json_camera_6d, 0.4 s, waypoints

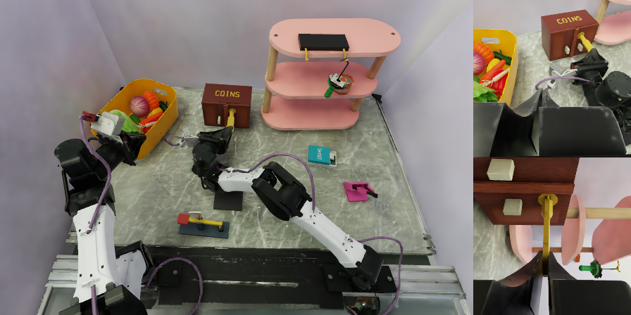R -29 -101 957, 28 -81 51, -5 -54 -84, 6. L -261 -56 734, 42 -71 57, 91 35 -23, 0. Camera 846, 1 -55 -83
{"right": {"position": [-0.029, -0.101, 0.957], "rotation": [-0.958, -0.214, 0.191, -0.047, -0.540, -0.840], "gripper": 0.006}, "left": {"position": [-0.261, -0.056, 0.734], "rotation": [0.034, -0.618, -0.785, 0.908, 0.347, -0.234], "gripper": 0.000}}

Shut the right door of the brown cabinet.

{"right": {"position": [-0.031, -0.083, 0.941], "rotation": [-0.952, -0.238, 0.191, -0.027, -0.557, -0.830], "gripper": 0.000}, "left": {"position": [-0.261, -0.056, 0.734], "rotation": [0.033, -0.619, -0.785, 0.908, 0.347, -0.236], "gripper": 0.000}}
